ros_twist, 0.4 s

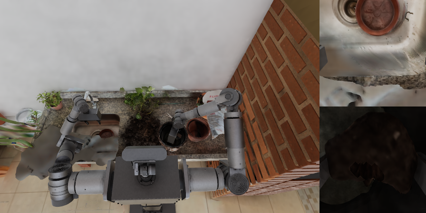R 324 -159 265, -15 8 -99, -91 39 17, 60. L 447 410 302, -3 -2 -100, 0 -100 2, 80. Camera -145 -36 1433, 54 -3 -84, -3 -100 2

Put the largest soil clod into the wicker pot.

right_twist: {linear: {x: 0.000, y: 0.000, z: -0.018}, angular: {x: -0.02, y: 0.01, z: 0.02}}
right_gripper: {position: 0.020}
left_twist: {linear: {x: 0.000, y: 0.000, z: 0.000}, angular: {x: 0.00, y: 0.00, z: 0.00}}
left_gripper: {position: 0.080}
